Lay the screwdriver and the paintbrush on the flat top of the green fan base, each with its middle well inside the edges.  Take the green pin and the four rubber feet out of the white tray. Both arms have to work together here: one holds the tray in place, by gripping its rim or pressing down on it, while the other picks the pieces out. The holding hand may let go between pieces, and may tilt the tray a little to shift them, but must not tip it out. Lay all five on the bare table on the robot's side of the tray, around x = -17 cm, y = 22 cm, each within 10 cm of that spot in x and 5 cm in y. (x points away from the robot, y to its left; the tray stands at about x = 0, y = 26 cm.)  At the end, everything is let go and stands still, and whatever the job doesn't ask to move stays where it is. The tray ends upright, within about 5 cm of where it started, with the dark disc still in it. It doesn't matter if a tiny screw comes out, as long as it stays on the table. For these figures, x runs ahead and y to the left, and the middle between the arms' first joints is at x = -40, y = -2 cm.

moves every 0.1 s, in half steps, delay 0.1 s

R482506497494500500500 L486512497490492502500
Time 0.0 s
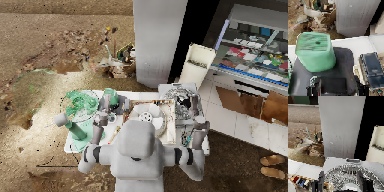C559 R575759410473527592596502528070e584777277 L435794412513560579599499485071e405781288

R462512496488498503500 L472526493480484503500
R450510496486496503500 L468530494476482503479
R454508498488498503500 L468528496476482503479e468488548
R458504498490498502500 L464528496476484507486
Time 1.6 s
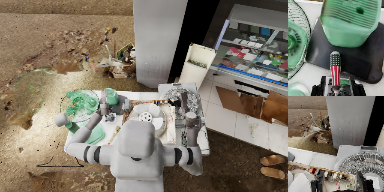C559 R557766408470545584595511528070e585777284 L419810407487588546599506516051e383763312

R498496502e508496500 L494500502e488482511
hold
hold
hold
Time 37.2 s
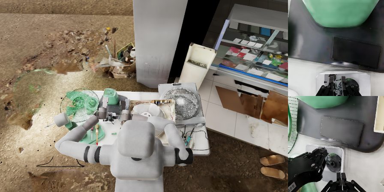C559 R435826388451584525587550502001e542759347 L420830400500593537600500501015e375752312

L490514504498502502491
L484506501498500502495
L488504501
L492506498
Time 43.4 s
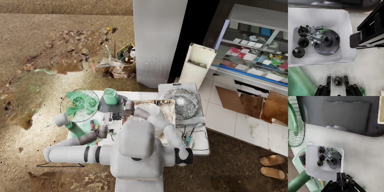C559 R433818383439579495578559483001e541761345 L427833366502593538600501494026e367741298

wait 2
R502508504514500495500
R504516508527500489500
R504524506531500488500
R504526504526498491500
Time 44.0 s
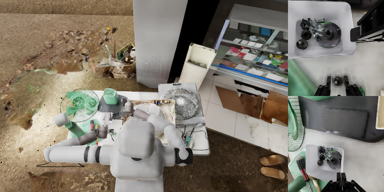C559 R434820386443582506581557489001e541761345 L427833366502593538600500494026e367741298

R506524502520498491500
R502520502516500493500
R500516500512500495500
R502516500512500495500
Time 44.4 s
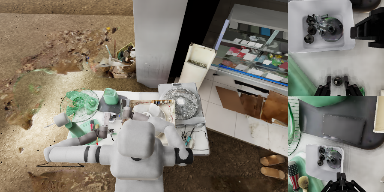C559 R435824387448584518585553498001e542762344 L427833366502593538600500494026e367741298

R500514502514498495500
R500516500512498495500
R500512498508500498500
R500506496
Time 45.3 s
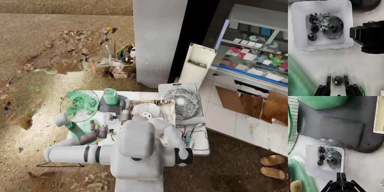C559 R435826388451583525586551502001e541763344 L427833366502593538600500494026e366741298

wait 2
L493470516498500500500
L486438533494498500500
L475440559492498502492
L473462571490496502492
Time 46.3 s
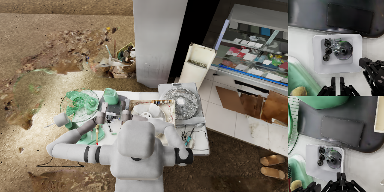C559 R435826388450583525586551502001e542763344 L421823382501596527600499498006e369744306

L484524551
L486550541498500504500
L489552525
L493536512498502506500
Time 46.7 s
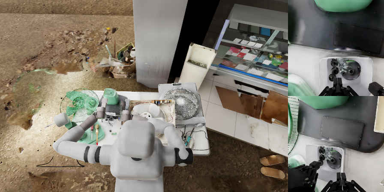C559 R435826388450583525586551502001e542763344 L418829392499596527600501500000e373750311

L488526507498502508500
L496518498498502506500e503498512
L496512496e498492508
L498506492
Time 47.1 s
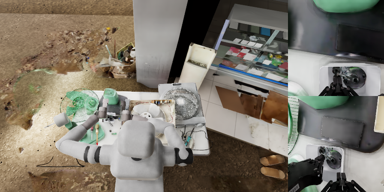C559 R435826388450583525586551502001e542763344 L417833394496596526600504499000e375752313

L497504486
L507504484498500496500
L517504485498500490500
L521504487499500488500
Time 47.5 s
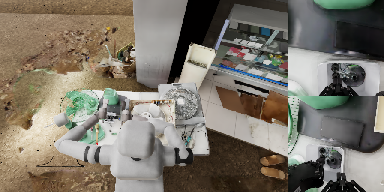C559 R435826388450583525586551502001e542763344 L418833393498597526600502499000e374751313

L519502487499500488500
L510502492
hold
L498490500
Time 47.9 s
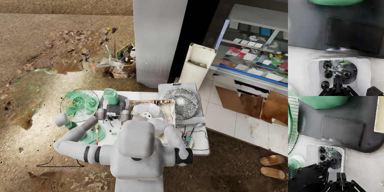C559 R435826388450583525586551502001e542763344 L422833391504597526600496499000e374750312

L498480502500500502500
L486470493500502508524
L479466479501502512524
L483478483500502510518
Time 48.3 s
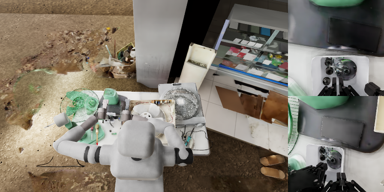C559 R435826388450583525586551502001e542763344 L420829390501597526600499500012e373749312

L496492494
hold
hold
hold
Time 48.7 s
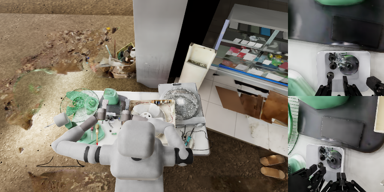C559 R435826388450583525586551502001e542763344 L419827389499596526600502499023e372748311

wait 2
L492516502498500500492
L484530505498500500492
L482532505496502504487
L486528503496502508489
L494518502498502506491
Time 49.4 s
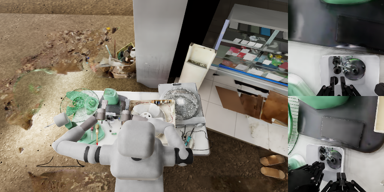C559 R435826388450583525586551502001e542763344 L416832390497597525600503499009e373749311

L498512500500502502494
L508508496498502496500
L518508493498500492500
L526506491498500490500
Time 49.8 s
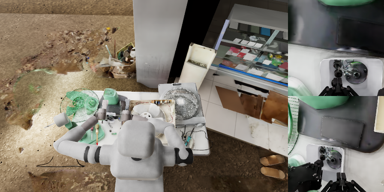C559 R435826388450583525586551502001e542763344 L416833391497596526600504499000e373750312

L529508489498502490500
L521508489498502492500
L512508491
L508498494
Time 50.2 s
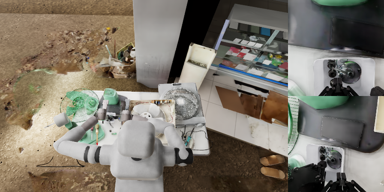C559 R435826388450583525586551502001e542763344 L420833391501596526600499499000e373750312

L506486496
L496474490498502504524
L483464487502502508524
L489476488502502506519
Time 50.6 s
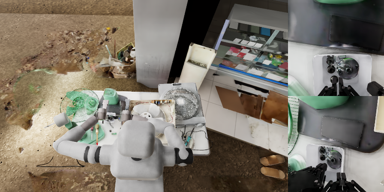C559 R435826388450583525586551502001e542763344 L420830389500597525600500499012e373749311

L494492496
hold
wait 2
L498508502
L498516504502500500500
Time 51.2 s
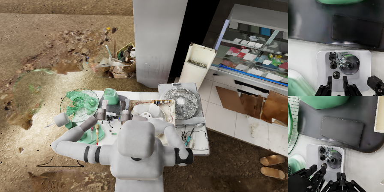C559 R435826388450583525586551502001e542763344 L419828389499597526600502499023e372748311

L500518504
L500518502500502502500
L500516502
L502514500
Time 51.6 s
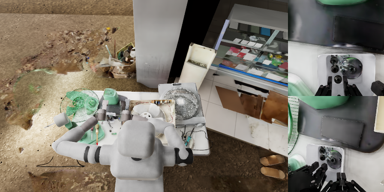C559 R435826388450583525586551502001e542763344 L418831390498596527600503498023e372749311

L502514500
L502510500500500500495
L502508498500500500495
L502506498500500500492
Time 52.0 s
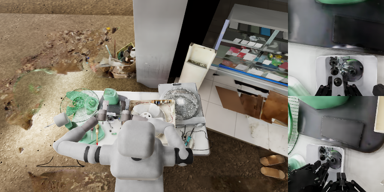C559 R435826388450583525586551502001e542763344 L418833390498596528600503498019e373750311

L502504498500500500492
L502502498500500500492
L502502498500500500493
L500502498500500500495
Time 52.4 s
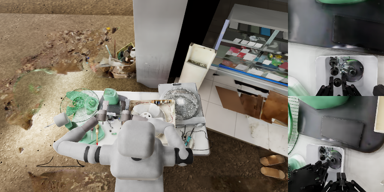C559 R435826388450583525586551502001e542763344 L418833390498596528600503498017e373750311

L500502498500500500506
L502472504
L502444510
L500424506506504500500
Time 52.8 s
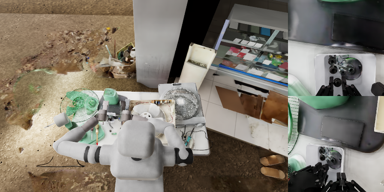C559 R435826388450583525586551502001e542763344 L419831389498596527600503499017e372749310

L498424494510506500500
L502458462512506497500
L507492442516506497500
L509508437510506498500
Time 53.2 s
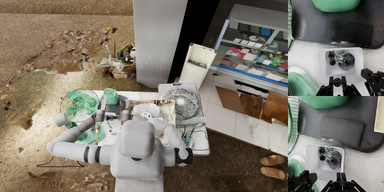C559 R435826388450583525586551502001e542763344 L420820386500594534600501496017e368742307

L523518441
L538524450
L542526458
L540522464
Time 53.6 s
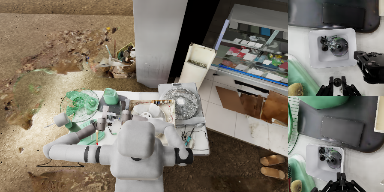C559 R435826388450583525586551502001e542763344 L425824376501593537600501494017e366739302

L535518470
L535518470
L527514477
L519510483
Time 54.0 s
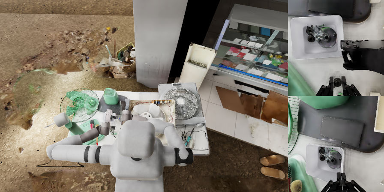C559 R435826388450583525586551502001e542763344 L431828370502593537600501494017e368744301

L512510489
L508512494
L506514494
L504514494
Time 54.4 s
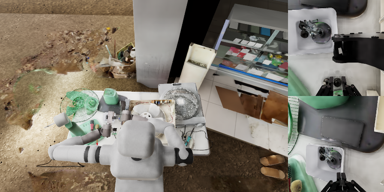C559 R435826388450583525586551502001e542763344 L434830367502593537600501494017e369746301

L504512494
L504512496
L504508498
L502504500502500500514
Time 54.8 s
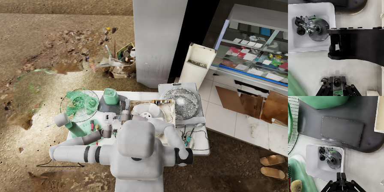C559 R435826388450583525586551502001e542763344 L434833366502593537600501494017e370748301

L500500502502500500509
L500500500500500500506
hold
hold
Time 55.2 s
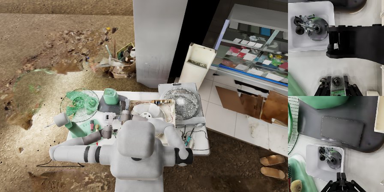C559 R435826388450583525586551502001e542763344 L435833366502593537600501494026e370748301

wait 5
L485468519496500500500
L470436537492498500500
L453440564492496502492
L449464566488496501492
L447480565484496501485
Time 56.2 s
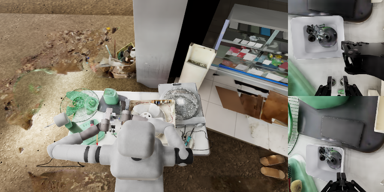C559 R435826388450583525586551502001e542763344 L429825372502596529600499495022e369744304

L453486570488496503487
L462494576492498502489
L467498572492498500493
L475520561496498502500
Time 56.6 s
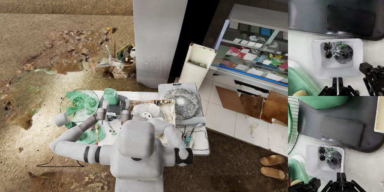C559 R435826388450583525586551502001e542763344 L421824384501598520600500497002e371746311

L483542555e520512537
L492554538498500502500e520510535
L489540525500500506500
L495528512500500506500
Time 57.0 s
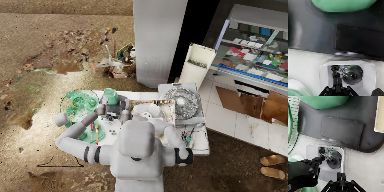C559 R435826388450583525586551502001e542763344 L417831394498598519600502498000e375749317

L498518502
L500510500
L499508488e492486500
L499506478e488482495
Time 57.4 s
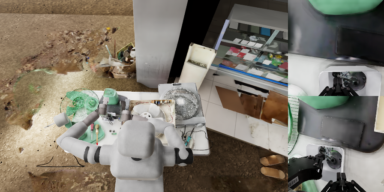C559 R435826388450583525586551503001e542763344 L417833396497598520600504498000e376750318

L498506468
L498508466
L505506474498500498500
L511504481498500496500
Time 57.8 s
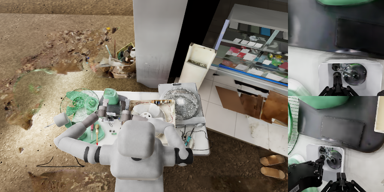C559 R435826388450583525586551503001e542763344 L417833391497598520600504498000e374747317

L513504487500500494500
L514504489
L506502492
L502500496
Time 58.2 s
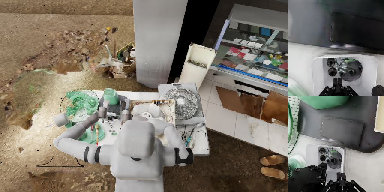C559 R435826388450583525586551503001e542763344 L419834389500598519600501498000e373747316

L500492500
L498482502
L494470502508500500524
L490462500516500501524
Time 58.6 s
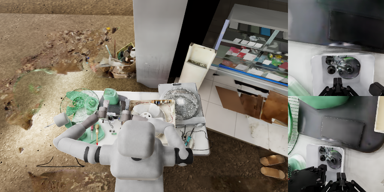C559 R435826388450583525586551503001e542763344 L420831389500598521600501498005e373746315

L492478496512500501519
L500494496
hold
hold
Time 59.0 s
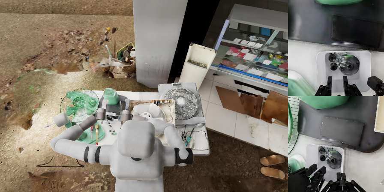C559 R435826388450583525586551503001e542763344 L419828389499597526600501498023e370744312

hold
L497506516512498499492
L494510532524500501492
L492514534526500501486
L493518530526500499488
L495524518514500501490
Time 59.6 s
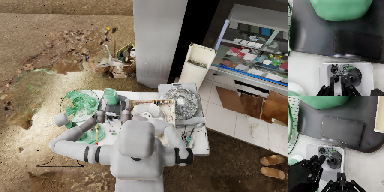C559 R435826388450583525586551503001e542763344 L418829397500589545600501498006e370744311

L494530502502500502494
L500520500
L500514498
L500510490492500500500
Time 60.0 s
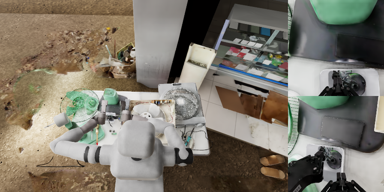C559 R435826388450583525586551503001e542763344 L417832398499589546600502498000e371745310

L499510480486500501500
L499508474482500501500
L501508472480500501500
L501508474480502501500
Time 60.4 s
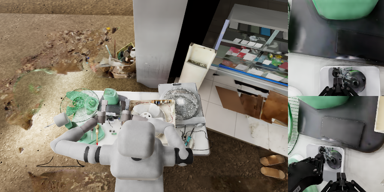C559 R435826388450583525586551503001e542763344 L417833396498592539600502499000e371746311

L501506476480502501500
L505506478484502499500
L511506483490502496500
L511502487494502498500
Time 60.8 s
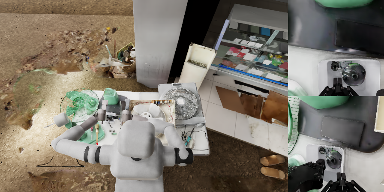C559 R435826388450583525586551503001e542763344 L417833392499596529600501499000e372746313

L513502487
L514504489
L510504492
L504494494
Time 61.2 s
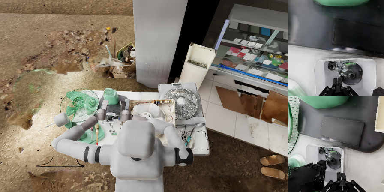C559 R435826388450583525586551503001e542763344 L418833391499596528600501499000e372746313

L504484496
L499474488498502500524
L495466484498502502524
L493476488500500502519
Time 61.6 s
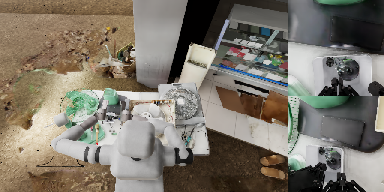C559 R435826388450583525586551503001e542763344 L419830389500597526600501499012e371745313

L498490498
hold
hold
hold
